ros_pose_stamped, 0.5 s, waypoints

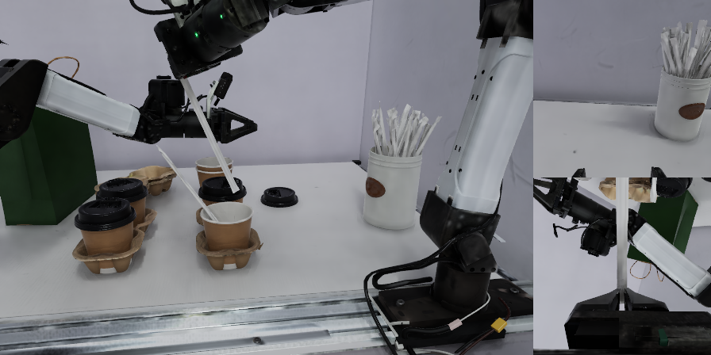R 187 -31 335, 84 46 -28, -53 80 -27, 4. L 427 -158 194, 7 -100 -5, -100 -8 1, 36. Camera -395 -84 339, 94 -13 -31, -13 -99 0
right_pose: {position: {x: 0.1866, y: -0.0311, z: 0.3354}, orientation: {x: -0.308, y: 0.738, z: 0.066, w: 0.596}}
right_gripper: {position: 0.0040}
left_pose: {position: {x: 0.4270, y: -0.1583, z: 0.1938}, orientation: {x: 0.533, y: -0.491, z: 0.504, w: 0.471}}
left_gripper: {position: 0.0364}

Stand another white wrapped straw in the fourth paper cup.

right_pose: {position: {x: 0.1767, y: -0.0200, z: 0.3250}, orientation: {x: -0.310, y: 0.732, z: 0.096, w: 0.600}}
right_gripper: {position: 0.0008}
left_pose: {position: {x: 0.4270, y: -0.1582, z: 0.1940}, orientation: {x: 0.532, y: -0.491, z: 0.505, w: 0.470}}
left_gripper: {position: 0.0360}
